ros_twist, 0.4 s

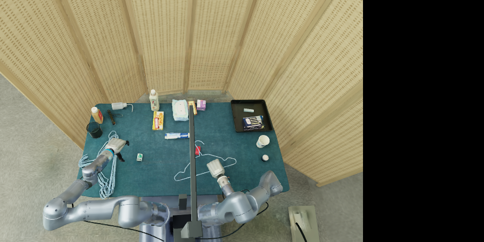R 278 -188 75, 4 25 -97, 95 29 12, 3, tips -8 100 113, -23 110 142, -25 78 87, -35 84 69, -49 88 54. L 339 343 231, -4 -25 -97, 99 -12 -1, 89, tips -13 64 152, -8 140 159, 12 71 98, 28 78 86, 43 81 74. Camera -102 38 1413, 49 -2 -87, 0 -100 2

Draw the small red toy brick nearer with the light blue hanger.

right_twist: {linear: {x: -0.005, y: 0.039, z: -0.009}, angular: {x: 0.01, y: 0.03, z: 0.09}}
right_gripper: {position: 0.000}
right_thumb: {thumb_x: 0.000, thumb_y: 0.000, thumb_z: 0.000}
right_index: {index_x: 0.000, index_y: 0.000, index_z: 0.000}
right_middle: {middle_x: 0.000, middle_y: 0.000, middle_z: 0.000}
right_ring: {ring_x: 0.000, ring_y: 0.000, ring_z: 0.000}
right_little: {little_x: 0.000, little_y: 0.000, little_z: 0.000}
left_twist: {linear: {x: 0.000, y: 0.000, z: 0.000}, angular: {x: 0.00, y: 0.00, z: 0.00}}
left_gripper: {position: 0.094}
left_thumb: {thumb_x: 0.000, thumb_y: 0.000, thumb_z: 0.000}
left_index: {index_x: 0.000, index_y: 0.000, index_z: 0.000}
left_middle: {middle_x: 0.000, middle_y: 0.000, middle_z: 0.000}
left_ring: {ring_x: 0.000, ring_y: 0.000, ring_z: 0.000}
left_little: {little_x: 0.000, little_y: 0.000, little_z: 0.000}
